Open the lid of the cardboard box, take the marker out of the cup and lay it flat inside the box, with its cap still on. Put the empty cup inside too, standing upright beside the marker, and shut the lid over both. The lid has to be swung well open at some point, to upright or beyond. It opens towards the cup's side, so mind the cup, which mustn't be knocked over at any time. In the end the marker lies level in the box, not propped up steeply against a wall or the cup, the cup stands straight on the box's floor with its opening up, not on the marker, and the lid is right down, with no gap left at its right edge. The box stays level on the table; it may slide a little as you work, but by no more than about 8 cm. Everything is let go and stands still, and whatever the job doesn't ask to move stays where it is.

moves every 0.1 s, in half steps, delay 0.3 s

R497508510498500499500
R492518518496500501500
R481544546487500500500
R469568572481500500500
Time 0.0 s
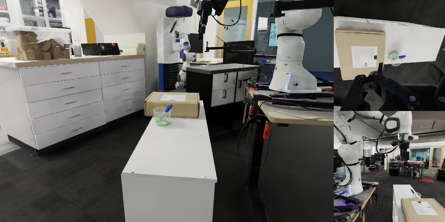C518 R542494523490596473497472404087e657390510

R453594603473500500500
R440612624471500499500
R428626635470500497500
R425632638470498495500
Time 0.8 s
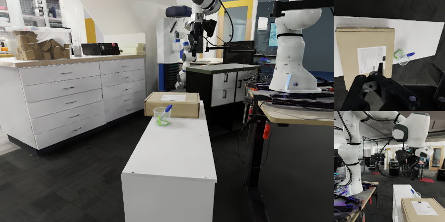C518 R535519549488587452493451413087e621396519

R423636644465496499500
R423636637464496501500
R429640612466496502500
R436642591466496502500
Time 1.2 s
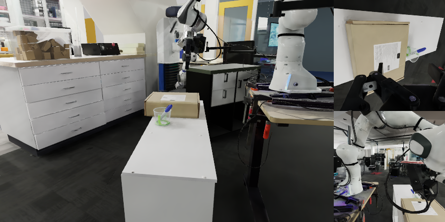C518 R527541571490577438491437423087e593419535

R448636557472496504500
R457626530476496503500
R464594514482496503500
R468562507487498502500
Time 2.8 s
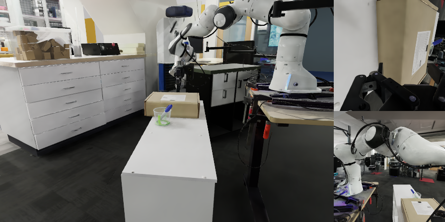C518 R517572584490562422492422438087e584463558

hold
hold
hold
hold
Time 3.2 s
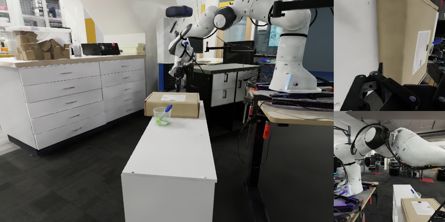C518 R517573584490562422492422438087e584464558

R501506492
R501512484
R499530462
R499546443
R498556432
R497558430
R500538441506502502500
R504518455505500504500
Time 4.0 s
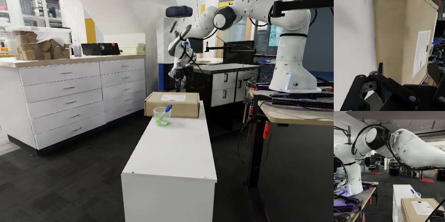C518 R516576578491561421491421440087e583464557

R507492471505500504500
R508468482505500506500
R507452485505500506500
R507442483505500506500
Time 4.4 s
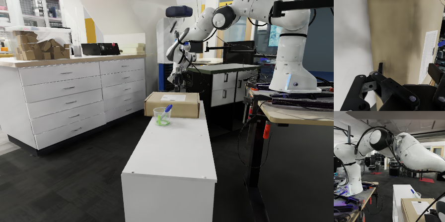C518 R515582571491561421490421440087e580463553

R509442480505500506500
R512442476
R513444473
R514446469
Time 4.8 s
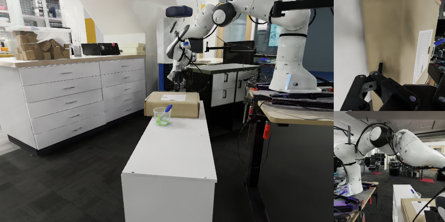C518 R514576571490561422490421439087e580459552

R515448467
R515450465
R516458469
R519466473
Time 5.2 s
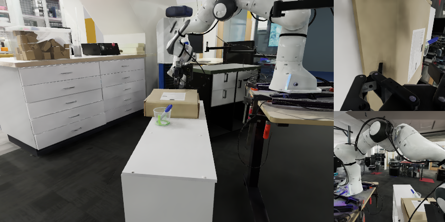C518 R513569569489561422490421440087e581452551

R520478477
R521486481
R520492483
R520496483
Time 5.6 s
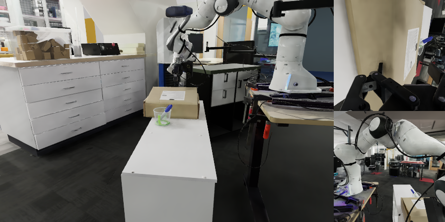C518 R513564567488561422491421440087e581448549

R519496485504496499500
R519496485504496499500
R519498485
R521500488
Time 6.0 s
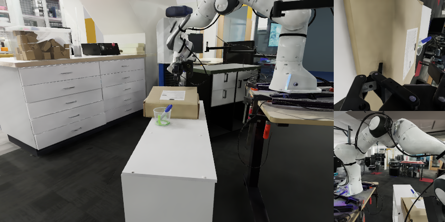C518 R513563567488561422491421440087e581446549

R520504490
R518506495
R513508498
R508508502
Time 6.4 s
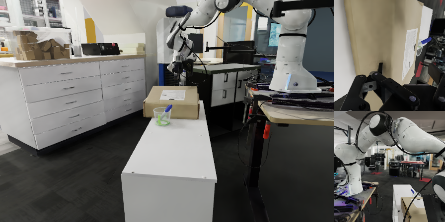C518 R514562565489563423492422438087e581444547

R503506503
R499504504
R497502503
R496502505
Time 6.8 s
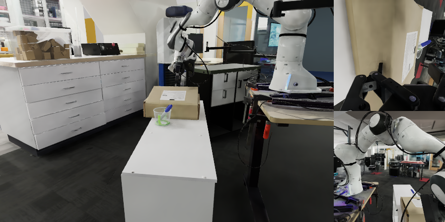C518 R516563565490563423492422438087e581443547

R496502505
R496502505
R494502505
R494502505
R494502505
R494502505
R498502518500502500460
R500502532500502500460
R507502569500502500460
R515502599498500499460
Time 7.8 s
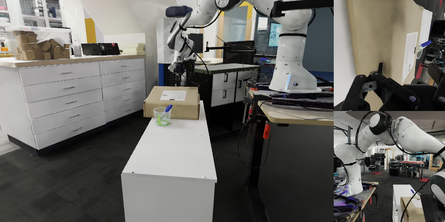C518 R515563565490563423492422438086e582443548

R516522608499500497460
R515542605499500497460
R510586574499500496460
R503620543501500496460
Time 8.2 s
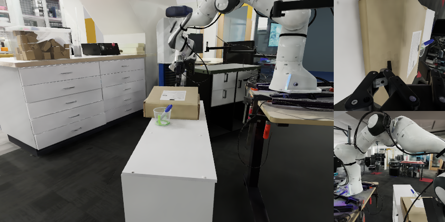C518 R518563579488564424492423437044e584450553

R496636513502498494469
R490638499501498496478
R482610490503500499487
R480582485
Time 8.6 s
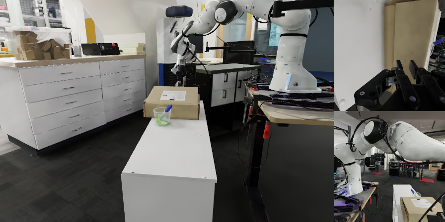C518 R521576586489564424491423436013e585461558

R476544476
R475518467
R475504459
R478500451
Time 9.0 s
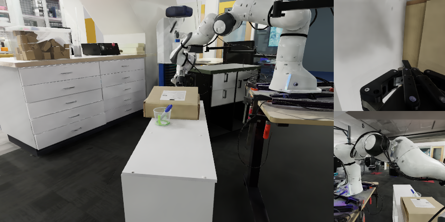C518 R521591583490565424491424436000e584472559

R483494446
R487488448
R490474459
R493462468497506501500
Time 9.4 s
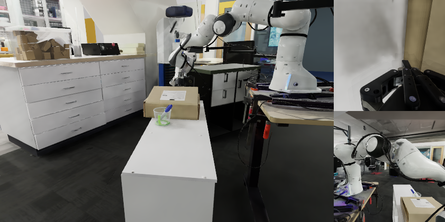C518 R518593578491565425492424435000e583472557

R494444479493506502500
R497430484489508503500
R497412482482506505500
R500396481475506505500
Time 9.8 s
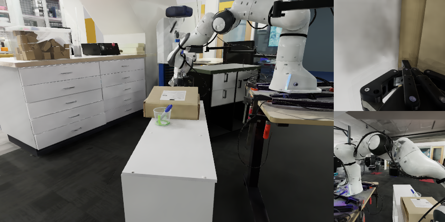C518 R517590574492565425492424435000e582468556

R499382477473508504500
R498374474472508504500
R494364465480508502500
R493356456487508500500
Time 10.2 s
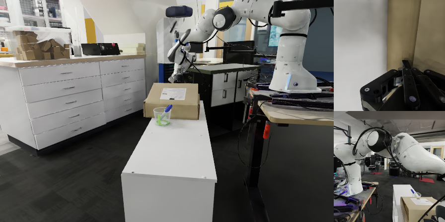C518 R517581574491560420493420441000e583464557

R491348441501506498500
R493342424512506495500
R496344406528506492500
R502352396541504490500
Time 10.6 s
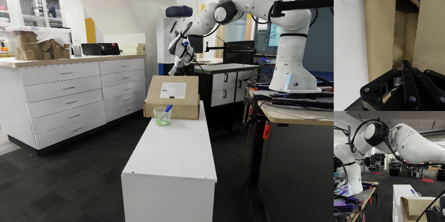C518 R515562572489555417494417445000e585450554

R510360383552504487500
R518368376561504488500
R524380371567506488500
R527392368571506489500
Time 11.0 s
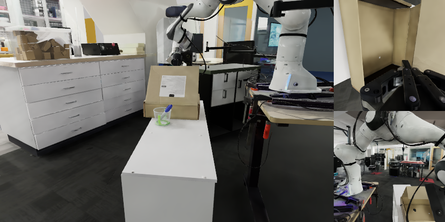C518 R510544564491568427493427432000e587430542

R531408369570506491500
R532422374569506493500
R532442391561506494500
R530456405554506494500
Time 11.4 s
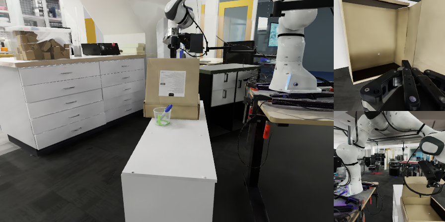C518 R507528548496591458489458410000e597408522

R529470434540506498500
R527482454530506499500
R526490477515506500500
R524496489506506500500
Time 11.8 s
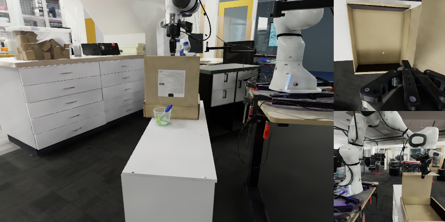C518 R507520533500599488488488401000e608399510

R523498495
R521498494
R519496491
R518496489
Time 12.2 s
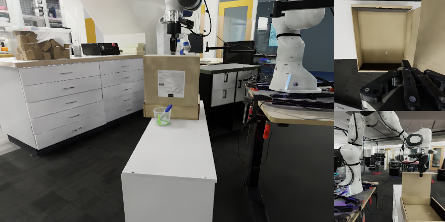C518 R508519531500600495487495401000e611397508

R516496490
R513496492
R508496496
hold
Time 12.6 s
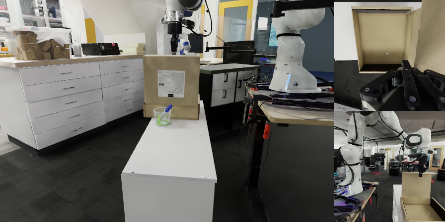C518 R510519530500600495486495401000e612397508

hold
hold
R497504501
R497504501
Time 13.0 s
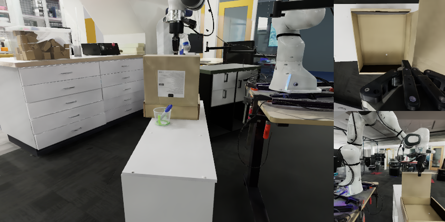C518 R511519530500600495486495401000e614396508

R497504501
R497502501
R497502501
R497502501
R497502501
R497496503
R497488503
R498464508
R497440510
R497418497
R498406480499502496500
R490418438499506491534
R481434400500508487534
